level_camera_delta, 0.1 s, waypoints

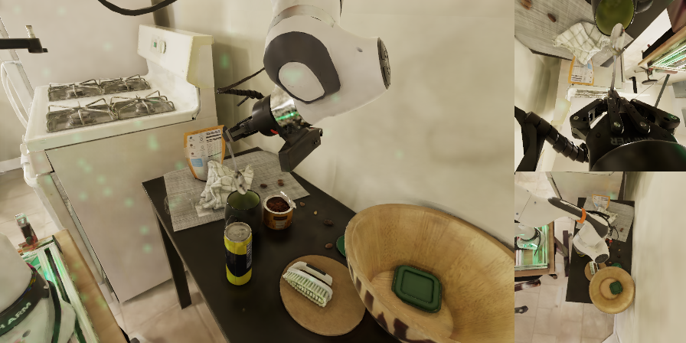R -59 245 535, -68 55 49, -59 1 -81, 8. Camera 522, 1 54 84, 100 -2 0

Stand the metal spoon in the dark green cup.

R500515499498500500492
